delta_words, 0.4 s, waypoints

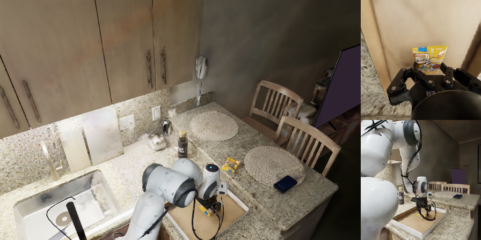R 178 1325 971, 4 100 3, -62 0 78, 76. Camera 1354, 0 58 82, 100 0 0

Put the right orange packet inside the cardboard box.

R right 8 down 11 away 14 tipaway 2 tipright 2 close 40
